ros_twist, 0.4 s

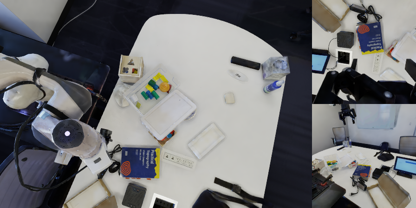R 456 -164 581, 9 -13 -99, -10 98 -14, 87. Camera 630 -79 1423, -6 18 -98, 95 33 0

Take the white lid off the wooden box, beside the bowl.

twist: {linear: {x: 0.141, y: 0.076, z: -0.215}, angular: {x: -0.10, y: -0.10, z: -0.41}}
gripper: {position: 0.087}
